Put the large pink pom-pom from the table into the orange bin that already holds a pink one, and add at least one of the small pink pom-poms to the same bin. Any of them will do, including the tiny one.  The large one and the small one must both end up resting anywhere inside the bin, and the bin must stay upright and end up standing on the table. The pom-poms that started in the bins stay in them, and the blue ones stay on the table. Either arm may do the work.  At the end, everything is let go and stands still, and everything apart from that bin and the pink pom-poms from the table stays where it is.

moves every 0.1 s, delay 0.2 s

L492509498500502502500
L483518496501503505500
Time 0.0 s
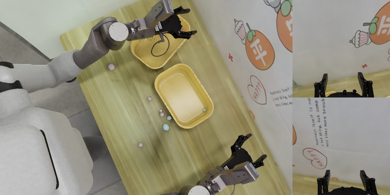C583 R587710237580527554555501417070e473736173 L538712341593527526527502404070e412737300

L468529493501506509500
L457535489501509512500
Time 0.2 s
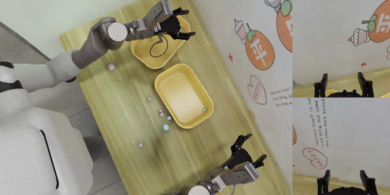C583 R587710237580527554555501417070e473736173 L536714340592529525525502403070e409736300

L447537490502510514500
L443536488502511515500
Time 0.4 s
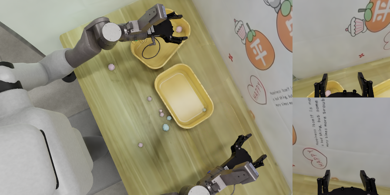C583 R587710237580527554555501417070e473736173 L529720337592535519519504402070e401736302

L440534488502512516493
L439532488502513516493
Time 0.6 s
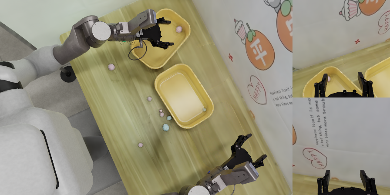C583 R587710237580527554555501417070e473736173 L518728335589544512510507401070e389733306

L439530488502513516490
L438530487502514516493e445451515
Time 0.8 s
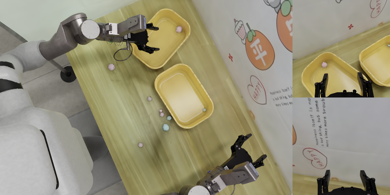C583 R587710237580527554555501417070e473736173 L506734332584553504500508400067e377727309

L438529487501515515490e449448509
L437529487501515514493
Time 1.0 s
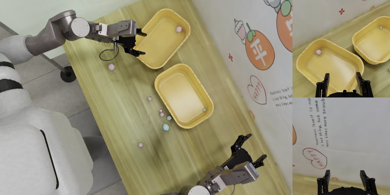C583 R587710237580527554555501417070e473736173 L494740329578562497489509401061e366719312

L438529487501514513493
L439529486500514512500
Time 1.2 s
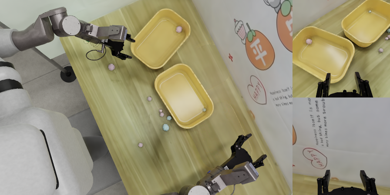C583 R587710237580527554555501417070e473736173 L482746326571569488477507403055e356709314

L448527487500511510500
L457525490500508509500
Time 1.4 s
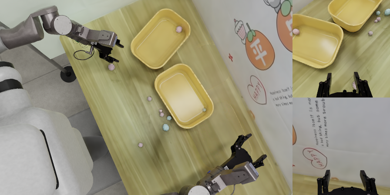C583 R587710237580527554555501417070e473736173 L470751323563575481466506406051e349701312

L473521492499506507500
L486517495499503505500
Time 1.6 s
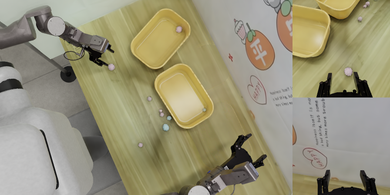C583 R587710237580527554555501417070e473736173 L460756320557579477458503409050e345695310

L495510497499502502500
L498504498
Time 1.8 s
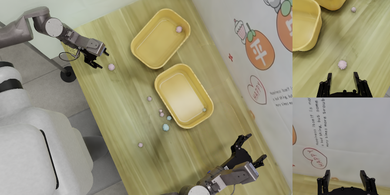C583 R587710237580527554555501417070e473736173 L456760319553581475455501411050e344692309

hold
hold
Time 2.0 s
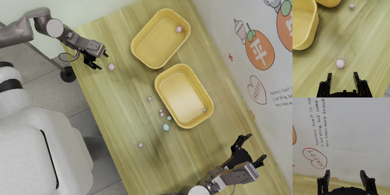C583 R587710237580527554555501417070e473736173 L455762319552582474454500411050e344692310

hold
L506509498
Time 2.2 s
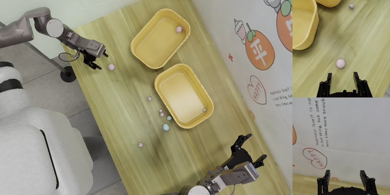C583 R587710237580527554555501417070e473736173 L455762319552582474454500411050e344692310

L512518496
L515523495
L516524494500500501500
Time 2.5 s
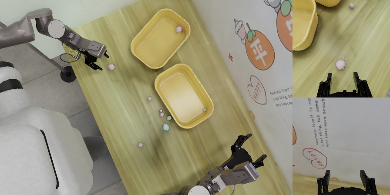C583 R587710237580527554555501417070e473736173 L456764318552581474454500411050e345693312

L513520495
L511514495
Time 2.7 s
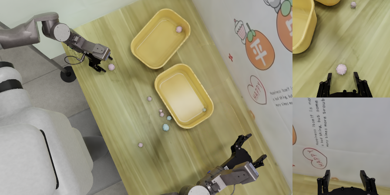C583 R587710237580527554555501417070e473736173 L459769317551582474454500411050e348695314

L506508498500501500460
L502503500500501500460
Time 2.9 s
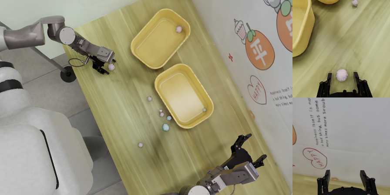C583 R587710237580527554555501417070e473736173 L462773316551582473454500411050e350697317

L500501501500500500463
L501500500500500500482
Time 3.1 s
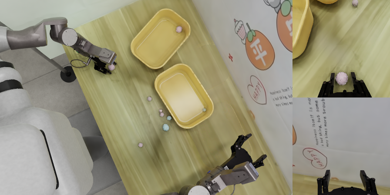C583 R587710237580527554555501417070e473736173 L463774315551582473454499411028e351698317

L501500500500500500485
L500500501500500500485
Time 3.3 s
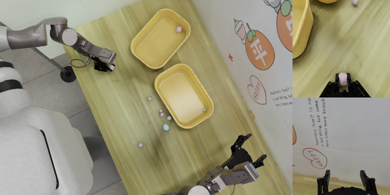C583 R587710237580527554555501417070e473736173 L463774315551582473454499411015e351698318

L500500501500500500485
hold
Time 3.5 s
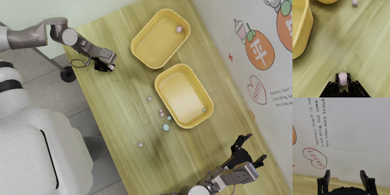C583 R587710237580527554555501417070e473736173 L463774315551582473454499411015e351698317

hold
L503488501501499497490
L506477502502497494490
L519465506502496490490
L531457511502495487490
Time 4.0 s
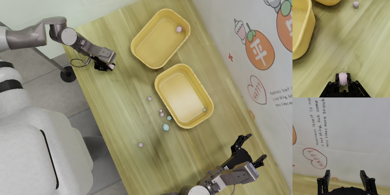C583 R587710237580527554555501417070e473736173 L463771316553581474455501411015e350698316

L544458517503493486490
L552464519502492487490
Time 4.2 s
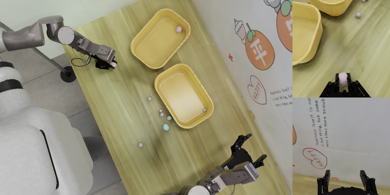C583 R587710237580527554555501417070e473736173 L468764317560577477458505410015e350699314

L558473519499493489490
L561481521498494491490
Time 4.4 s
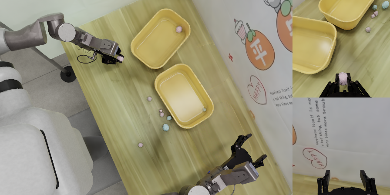C583 R587710237580527554555501417070e473736173 L477756321568571482464511407015e353703315

L562495522498494493490
L562505521497494494490
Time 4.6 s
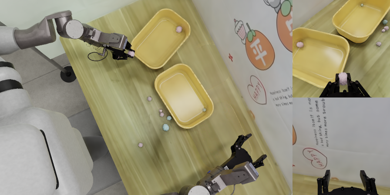C583 R587710237580527554555501417070e473736173 L489752325573566485469512406015e360709318

L552523517494494498490
L543535514493495502490
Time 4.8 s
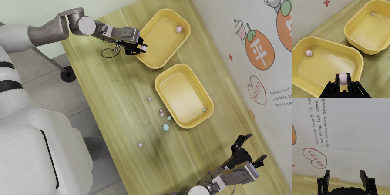C583 R587710237580527554555501417070e473736173 L501752330577563487474512404015e370715322

L526538508494496504490
L515534503495496504490
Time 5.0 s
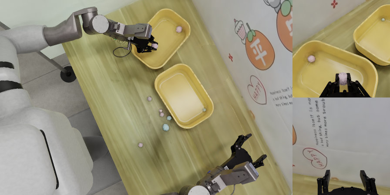C583 R587710237580527554555501417070e473736173 L511757333578562488478508403015e379720323

L506527500496497504490
L503520499497499503490
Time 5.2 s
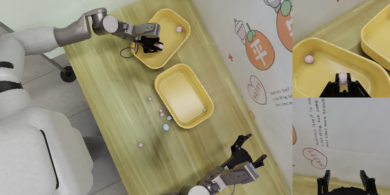C583 R587710237580527554555501417070e473736173 L515765335576564488481503402015e385723322

L501509500499500501527
L501502499500500500527
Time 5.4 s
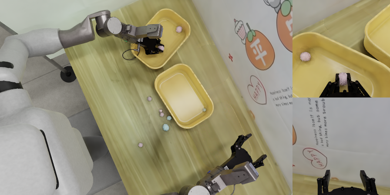C583 R587710237580527554555501417070e473736173 L516770335575565487483500401015e387724321

L500499499500500500521
L500500499500500500505
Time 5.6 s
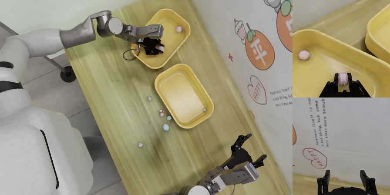C583 R587710237580527554555501417070e473736173 L516771335574566487483500401028e388724321

hold
hold
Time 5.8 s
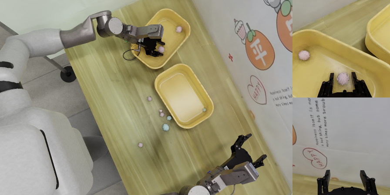C583 R587710237580527554555501417070e473736173 L516771335574566487483500401041e388724321

L500490499501501499500
L500480498502502498500
L498464494504504495500
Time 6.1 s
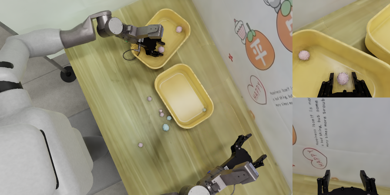C583 R587710237580527554555501417070e473736173 L516771335574565487483500402041e388724321

L496455489505505494500
L490456476506506496500
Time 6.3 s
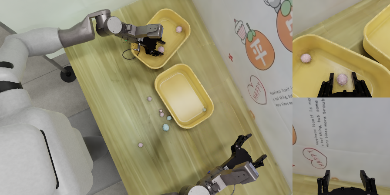C583 R587710237580527554555501417070e473736173 L516765334576564487481503402041e387723322

L486460464506507497500
L482476452504508500500
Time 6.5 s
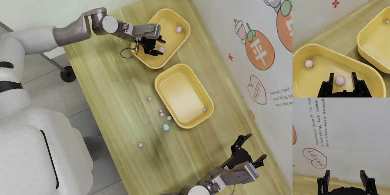C583 R587710237580527554555501417070e473736173 L515756331577562487478507403041e384721323

L479489446503508503500
L477503443501509506500
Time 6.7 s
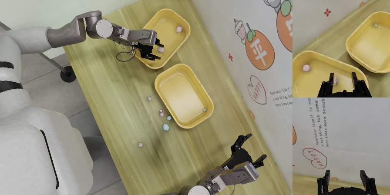C583 R587710237580527554555501417070e473736173 L512749323578561485473511404041e380720323

L477512442500509508500
L479520447499508509500
